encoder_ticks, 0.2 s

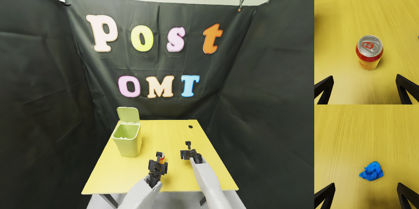R joints 0 -8 7 90 -10 -47 -3, 610 -208 105, 67 6 -74, 8 -100 -1, 90. L joints 1 25 -42 -107 44 32 -41, 504 40 152, 75 -13 -65, -18 -98 -1, 90. Torso joints -158. Base. Camera 151 58 894, 86 0 -52, 0 -100 1
2050,1959,2122,3076,1935,1510,2015,90,2055,2335,1576,836,2545,2418,1580,90,-158,0,0,2048

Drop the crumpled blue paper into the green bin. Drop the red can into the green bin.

2048,1959,2123,3070,1935,1516,2015,89,2056,2334,1576,842,2545,2415,1582,90,-158,0,0,2048
